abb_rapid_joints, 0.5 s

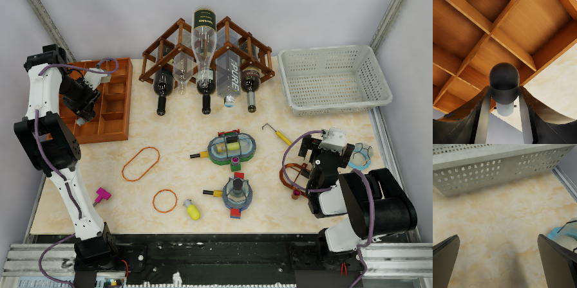R joints 8 86 6 72 27 -1, 332 -340 82, 93 -33 -14, -32 -94 7, 88. L joints 16 129 124 -77 14 59, 439 427 109, 19 -18 -96, -69 -73 1, 32. Camera -153 -37 957, 48 4 -87, 0 -100 -4
T_ROB_R: MoveAbsJ [8.3,86.4,6.2,72.3,26.8,-0.6], vmax, fine, tool0;
T_ROB_R: g_MoveTo 88.0;
T_ROB_L: MoveAbsJ [16.4,129.4,124.3,-77.2,13.8,58.8], vmax, fine, tool0;
T_ROB_L: g_MoveTo 31.6;

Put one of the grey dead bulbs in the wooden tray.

T_ROB_L: MoveAbsJ [17.9,132.0,128.9,-79.6,12.5,57.6], vmax, fine, tool0;
T_ROB_L: g_MoveTo 0.0;
